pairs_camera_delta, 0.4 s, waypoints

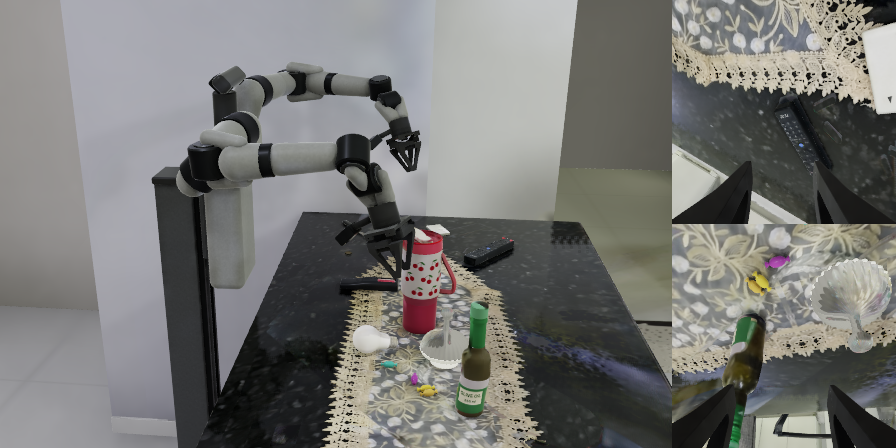R 126 87 1412, 30 95 13, 42 -26 87, 50. L 204 -155 1979, 26 96 5, -26 2 97, 33. Camera 800, 0 -94 -34

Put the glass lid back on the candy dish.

R: position x=-8 y=-11 z=-3 rotation rx=+0.8 ry=-1.2 rz=-0.2 grip=+1 | L: position x=+0 y=+0 z=+0 grip=+1
